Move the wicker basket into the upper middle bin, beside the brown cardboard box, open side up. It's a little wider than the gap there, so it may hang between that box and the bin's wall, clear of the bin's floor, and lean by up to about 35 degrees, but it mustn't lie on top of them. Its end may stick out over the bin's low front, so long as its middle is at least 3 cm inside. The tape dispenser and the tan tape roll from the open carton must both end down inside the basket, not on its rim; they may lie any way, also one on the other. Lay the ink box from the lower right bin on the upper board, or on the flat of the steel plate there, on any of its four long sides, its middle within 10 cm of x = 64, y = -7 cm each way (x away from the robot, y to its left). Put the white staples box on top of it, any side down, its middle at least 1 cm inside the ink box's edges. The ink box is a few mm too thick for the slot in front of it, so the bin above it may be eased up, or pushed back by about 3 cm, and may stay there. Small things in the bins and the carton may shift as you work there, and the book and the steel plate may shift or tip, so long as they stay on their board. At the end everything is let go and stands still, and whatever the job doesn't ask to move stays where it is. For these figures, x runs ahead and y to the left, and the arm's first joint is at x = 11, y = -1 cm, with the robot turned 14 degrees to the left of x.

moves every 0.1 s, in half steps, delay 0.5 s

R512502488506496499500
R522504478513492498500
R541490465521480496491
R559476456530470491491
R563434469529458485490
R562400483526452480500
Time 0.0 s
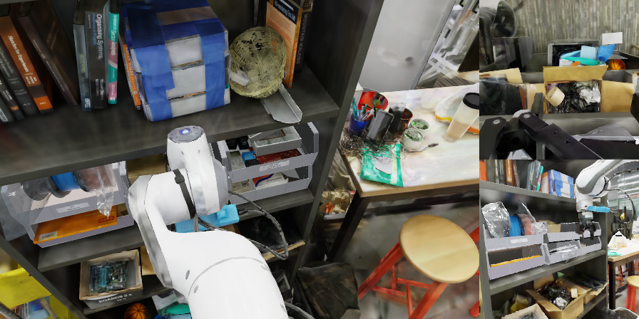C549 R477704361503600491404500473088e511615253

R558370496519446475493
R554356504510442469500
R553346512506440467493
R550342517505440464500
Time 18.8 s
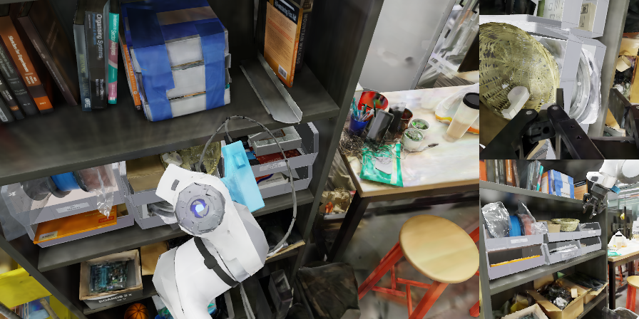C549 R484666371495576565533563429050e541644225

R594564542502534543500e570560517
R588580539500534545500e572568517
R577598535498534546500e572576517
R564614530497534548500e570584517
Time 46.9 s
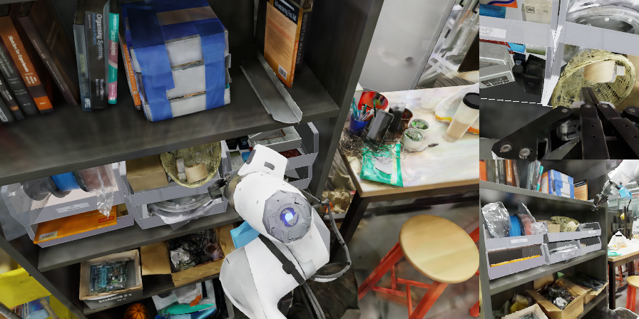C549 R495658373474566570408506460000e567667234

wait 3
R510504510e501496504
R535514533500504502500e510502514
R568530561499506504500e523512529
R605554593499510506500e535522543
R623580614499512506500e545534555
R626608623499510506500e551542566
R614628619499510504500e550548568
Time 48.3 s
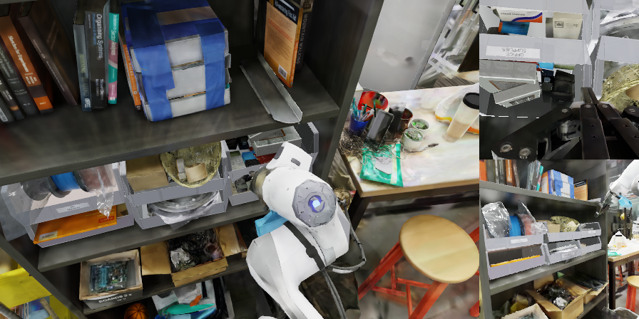C549 R512670385477569569406502466000e571670238

R508500522508500501500
R503482517508500499500
R501478514508500499500
R501478514508500499500
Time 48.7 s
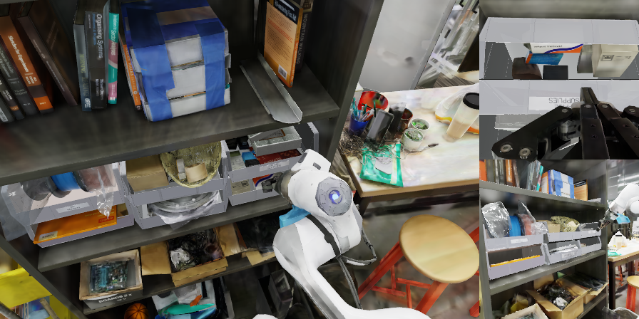C549 R527693399480573566404499471000e577676246

R501478514508500499500
R500482512508500499500
R501486508
R499492504
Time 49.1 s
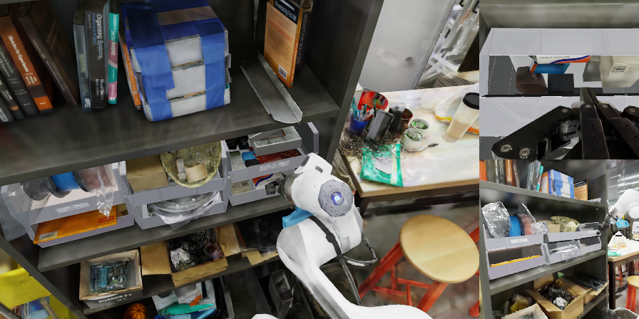C549 R529698401480573565404499471000e578678248

R500496502
hold
hold
hold
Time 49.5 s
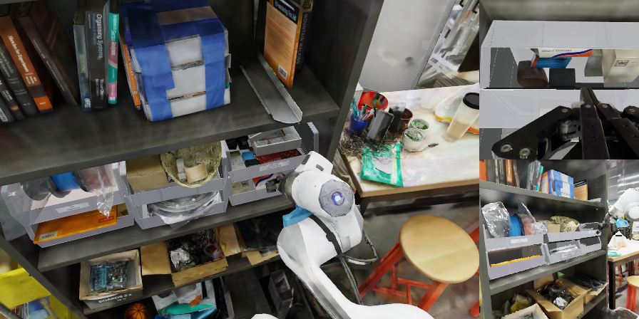C549 R529696402480571567404500471000e578678248

hold
hold
hold
R495508513
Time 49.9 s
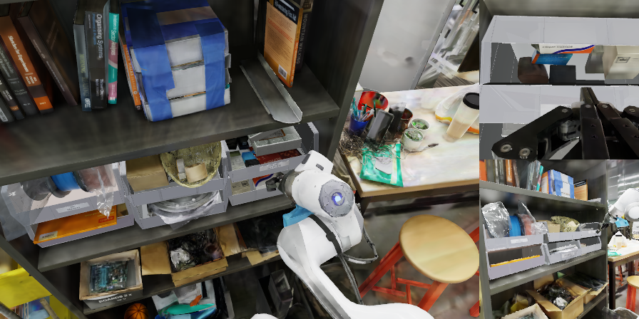C549 R529695403480571568404500471000e578678249

R495512528502500500500
R492518545504500503500e504458535
R491524557506500503500e504450545
R496524554
R499520549
R500512543
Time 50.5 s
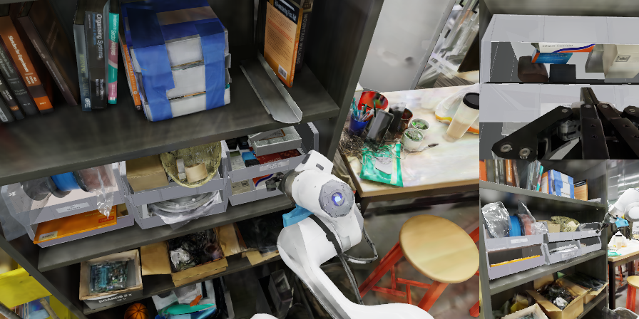C549 R529695403480570568404501471000e579679249

R501508539496504497500
R501508539
R501508539e497452540
R498510542e496454542
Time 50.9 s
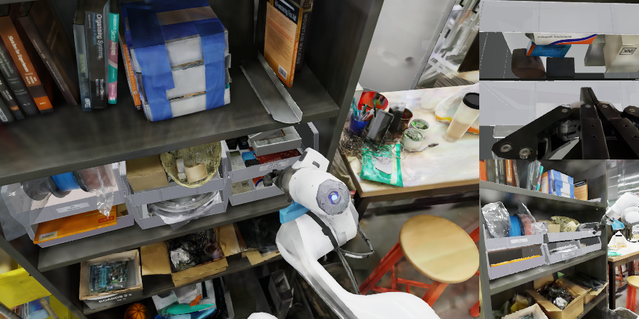C549 R527697409477567570405499470000e580677254

R498510544
R501510537
R503508529
R504508521
